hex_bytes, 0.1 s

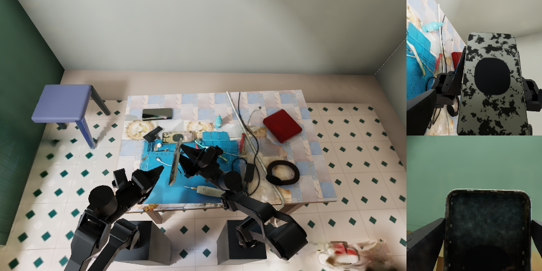R -69 699 348, -81 -34 47, -34 94 9, 67. L -135 695 267, 66 19 72, 30 -95 -2, 86. Camera 979, 1 86 50, 100 -1 0

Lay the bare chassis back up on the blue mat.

7FC8027FF8007FB8055027D68308827D67C0844000
